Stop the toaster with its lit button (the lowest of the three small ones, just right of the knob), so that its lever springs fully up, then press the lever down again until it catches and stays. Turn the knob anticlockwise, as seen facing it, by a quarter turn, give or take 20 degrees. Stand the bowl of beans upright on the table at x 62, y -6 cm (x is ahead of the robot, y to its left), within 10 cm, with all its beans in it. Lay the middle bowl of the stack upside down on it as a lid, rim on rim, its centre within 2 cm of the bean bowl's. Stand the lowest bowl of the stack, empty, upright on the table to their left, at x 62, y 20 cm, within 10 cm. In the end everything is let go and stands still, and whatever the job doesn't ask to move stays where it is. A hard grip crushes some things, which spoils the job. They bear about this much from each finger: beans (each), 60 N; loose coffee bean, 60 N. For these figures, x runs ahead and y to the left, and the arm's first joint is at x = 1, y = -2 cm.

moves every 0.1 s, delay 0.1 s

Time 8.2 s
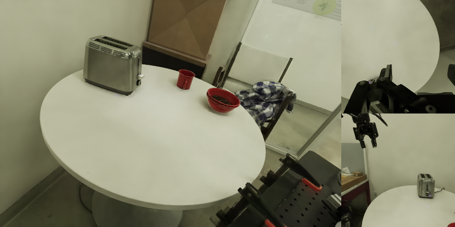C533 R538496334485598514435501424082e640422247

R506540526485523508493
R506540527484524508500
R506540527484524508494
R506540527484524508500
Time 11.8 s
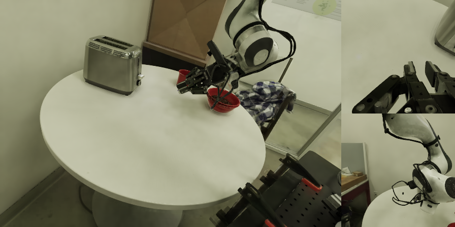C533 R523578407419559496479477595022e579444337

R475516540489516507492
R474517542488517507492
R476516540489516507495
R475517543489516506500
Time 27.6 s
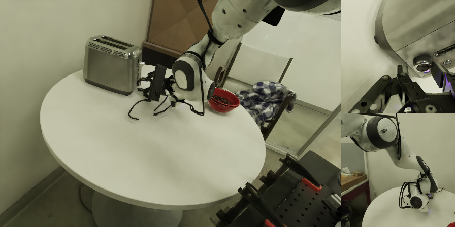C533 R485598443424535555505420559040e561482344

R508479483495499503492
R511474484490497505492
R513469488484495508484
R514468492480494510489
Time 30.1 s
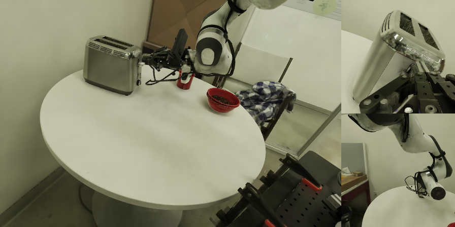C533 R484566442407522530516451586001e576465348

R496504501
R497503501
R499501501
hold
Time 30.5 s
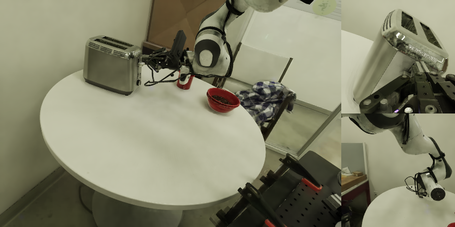C533 R483567442407521530516451586001e575467348

R501499501
R501498500
hold
hold
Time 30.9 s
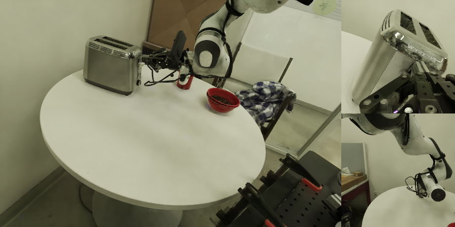C533 R483567443407520530516451586001e575468349

hold
R501503499499500498500
R502508499499500497500
R503515499498500494500
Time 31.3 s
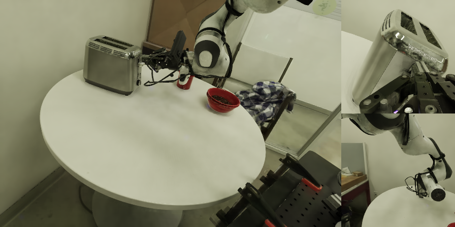C533 R483567443407521529516451586001e575468348

R504523499498500492500
R504532499497500489500
R504537499496500487500
R504542499496499486500
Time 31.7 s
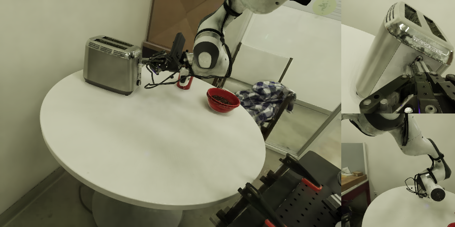C533 R484571443408526530514452587001e573469348

R505545498497499487500
R504538498498499490500
R505537498498499493500
R505536498498499494500
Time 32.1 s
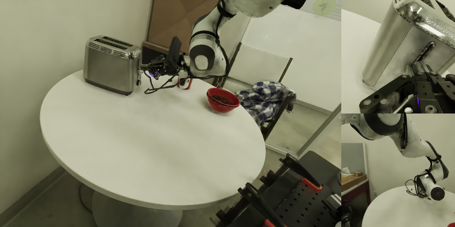C533 R484578443410534529511453588001e571472348

R506538498499500494500
R506539498499500494500
R506536497499500494500
R506534497499500494500
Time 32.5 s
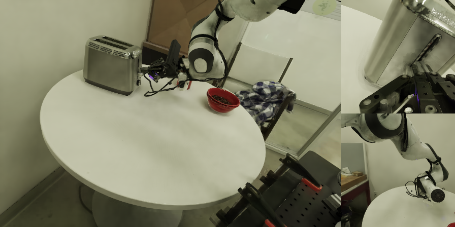C533 R484582443410534528510454588001e571474348

R506533497499500494500
R506532497500500494500
R506532497500500495500
R507533497500500494500
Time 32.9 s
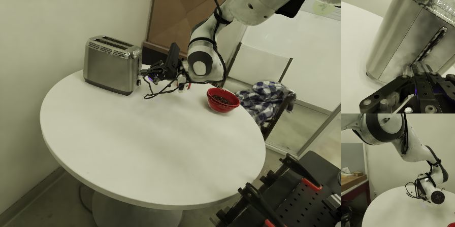C533 R485584443411535528510454588001e571476348

R507533496500500494500
R507533496499500494500
R508533496499500494500
R508533496499500494500
R508533495499500494500
R508533495499500494500
R508533495499500494500
R508533495499500494500
R506519496499500494500
R504504496499500495500
R509495495500500496500
R513486494500500496500
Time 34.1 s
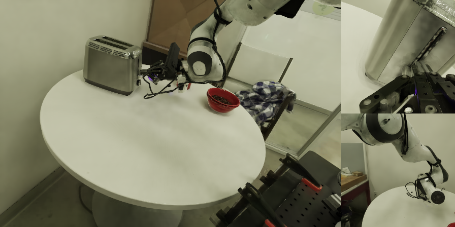C533 R484584443411534528510454588001e571476348

R528483491501498496500
R541482488502496495500
R545484486502495495500
R550486486503492492514
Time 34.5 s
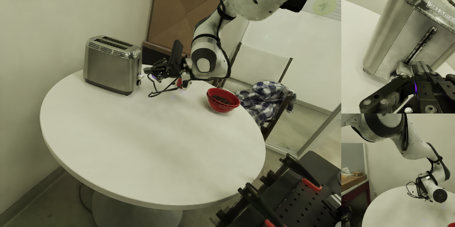C533 R489581444411537528508453588001e572472348

R553489486504489489500
R549491486505487487500
R549490486505487486492
R550491486504486486491
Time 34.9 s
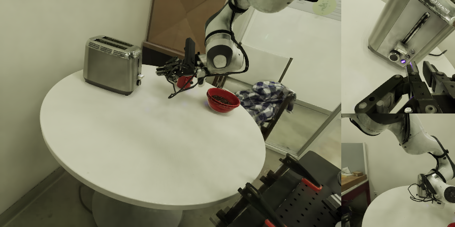C533 R503579444413545522495448585013e576466348

R546492486503487487495
R548492486503487486500
R550493486503487486500
R546494486503487486500
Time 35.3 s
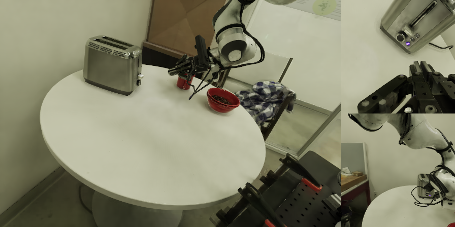C533 R517578444418556515477446581006e578461347

R547494486503487486514
R548495486504487485505
R545496486503487486500
R546497486504487486500
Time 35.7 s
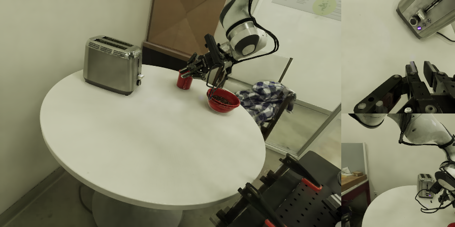C533 R531577445426567508461447575014e580458347

R548498486504486485500
R545499487504486486500
R546499487505485486505e510485496
R548500487505484486505e510486496
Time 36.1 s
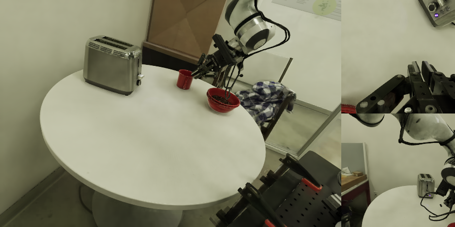C533 R544577445436577503445452568012e581456346

R545500487505485487500
R548501489506485487500
R551502490506484486500
R548502490505485487500
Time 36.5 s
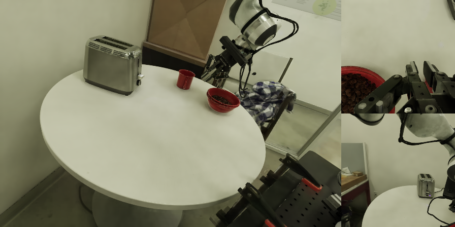C533 R557577445447585500431458559016e582455346

R548503490506485486507
R549504490506484485507
R545505490506485486500
R547505491506484486500
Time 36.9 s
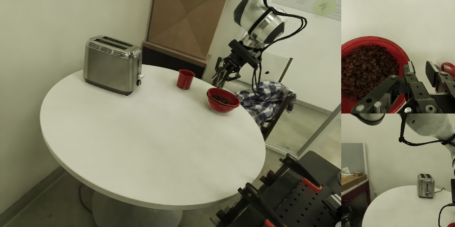C533 R573578445461592498418467546024e582454346

R548506491506484485500
R547506491505484486500
R543507491505485487506
R537507492504487488506
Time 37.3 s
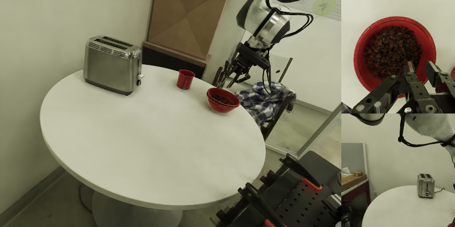C533 R584579445473596499410475536024e582454345

R532507492504488489500
R527507492503489491500
R523507492503490493500
R520507492502491494500
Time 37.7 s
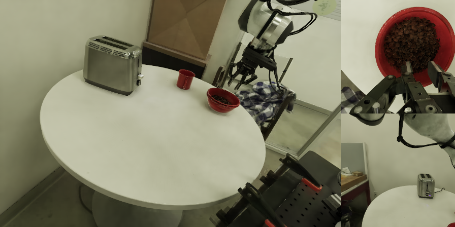C533 R592579445481598500406482529030e582453345

R519507492502492494500
R518506493501492494500
R517506493501492494500
R516506493501492494500
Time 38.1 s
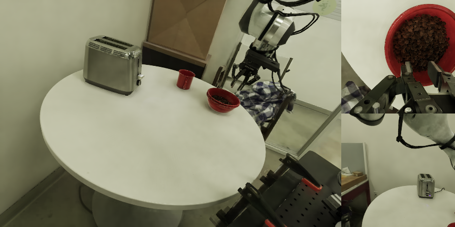C533 R596580445485599501404485525030e581453345

R515507493501493495500e504496500
R512507493501494496500e505496500
R509507493501495497500
R506506493501495499500
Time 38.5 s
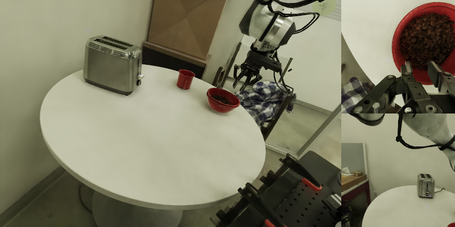C533 R599580445489599501403489523030e581453345

R504506493500495499500
R503505493500495499500
R503505493500495499500
R502504494500496500500
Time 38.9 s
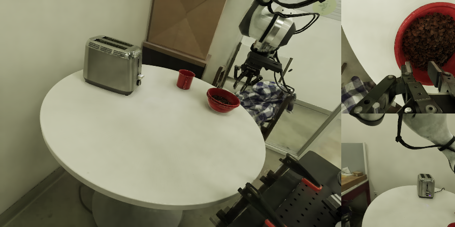C533 R599580445490600501403490521030e581453345

R502502496
R502499498
R501496499
R499495499
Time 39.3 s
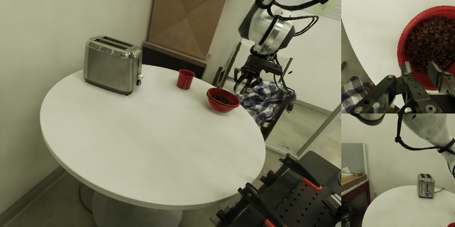C533 R600582444491600501402491518030e582453345

R498497499
R498499499
hold
R500502499
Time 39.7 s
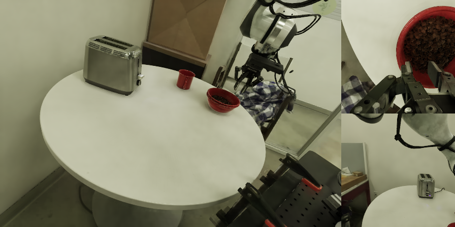C533 R600581443490599501402490518030e583452345

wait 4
R505505499500500497500
R508509497499500493500
R513516494498501489500
R515520494498501487500
R513518497499502488500
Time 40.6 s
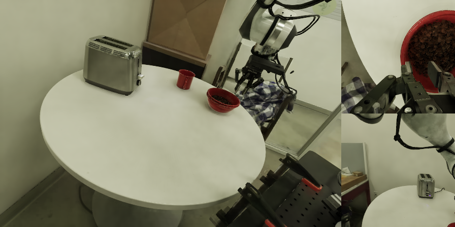C533 R602583441493600499402494517030e582452345

R511519499500502490500
R510517501500502492500
R510515502500502493500
R510513503500502494500
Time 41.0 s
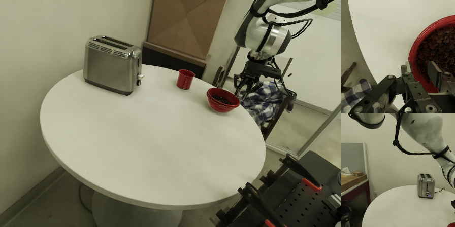C533 R604588439501600498401501517030e579456345

R508512505501502495500
R506511506501502495500
R505509507501502496500
R503509507501502496500
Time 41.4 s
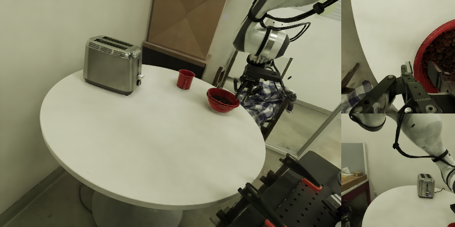C533 R605591438502600497402503517030e579457346

R503510508501501497500
R502508508501501497500
R501507509501501497500
R501505509502501498500
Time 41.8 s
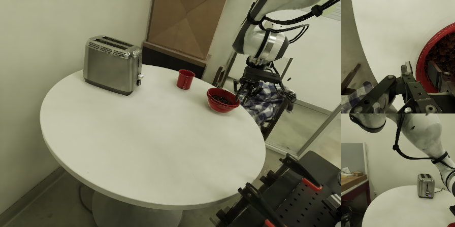C533 R606592438503600497402504517030e578458346

R500504510502501498500
R500503509502502498500
R500504509
R500504508
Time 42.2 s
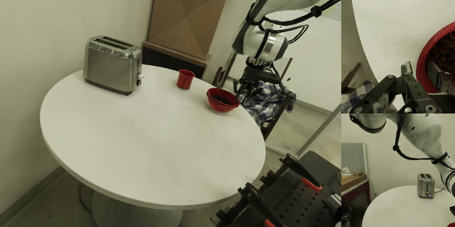C533 R606593439504600498402504518030e578459346

R500503506
R501502504
R501500502
hold
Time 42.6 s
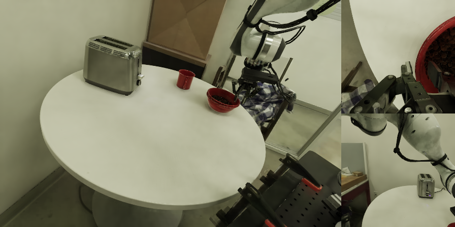C533 R605594440505600499402505519030e577461347

hold
hold
hold
hold
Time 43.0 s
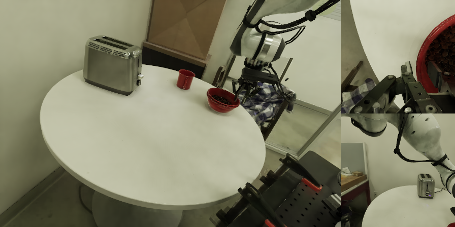C533 R606594441506600499402506519030e577461347

R499499498
R499499498
R499499498
R499499498
R499499498
R499499498
R499499498
R499499498
R499499498
R499499498
R499499498499499501471
R499499498499499501471
R500499498499499501475
R500498499499499500485
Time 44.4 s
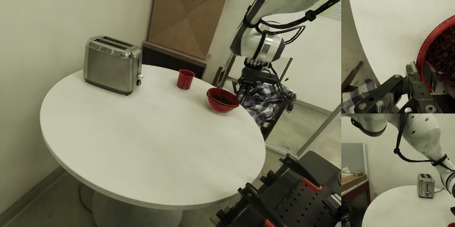C533 R606594440505600499402506519013e577461347

R500499499500499500490
R500499500500499500490
R501491500500499500490
R501483500
R500476499501500508490
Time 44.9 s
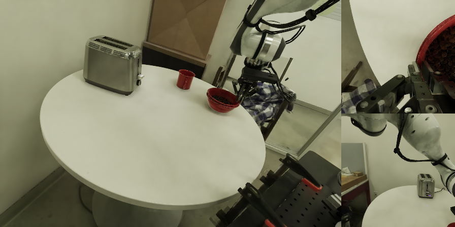C533 R605593441505600499402505519010e577460347

R501471499503500515491
R501469498504500522491
R501469499505500527492
R501471499505500526493
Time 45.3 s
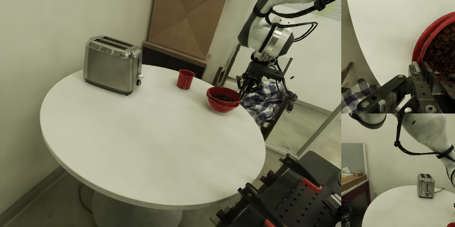C533 R605587441492600500402492518008e582455346

R499473500505501523493
R497481500504501516493
R494488501503501509493
R493495501502500504493
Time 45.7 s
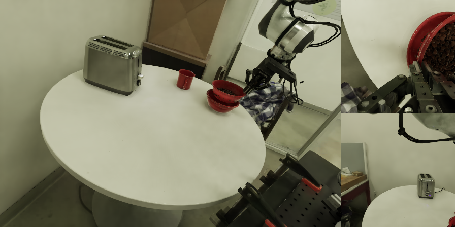C533 R607580440472596504406471518007e593449346

R493499501
R496500501
hold
R502499502
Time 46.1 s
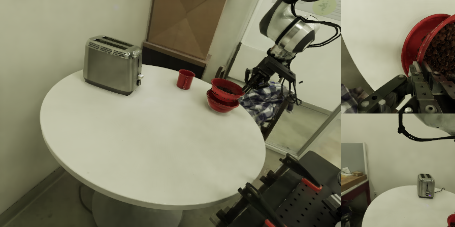C533 R605580440469595504406469517007e594448345

R502498502
R502498502
R502499501
hold
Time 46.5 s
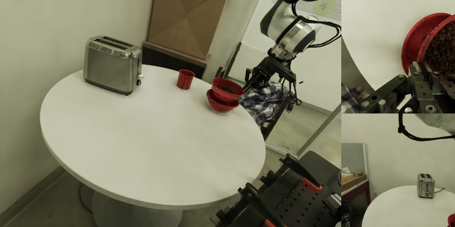C533 R605579440469595505407469517007e594447345

hold
hold
hold
hold
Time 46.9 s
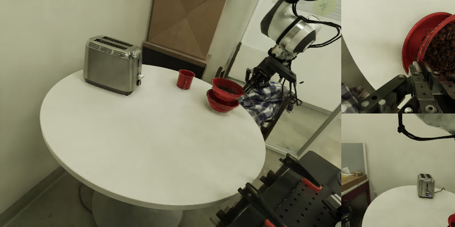C533 R605579440469595505407469517007e594447345

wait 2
R496491498
R493483495500501500493
R481483487500502500493
R469486478499503500493
R461492471499504499493
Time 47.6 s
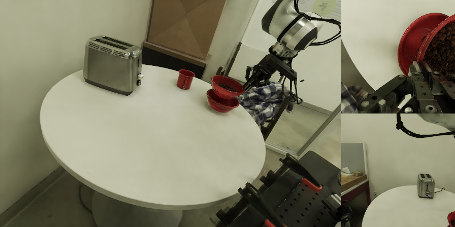C533 R603576440468595506407468517007e594445343

R456497467499505499493
R457499467499505499494
R459499467498506499493
R461498468498506499493
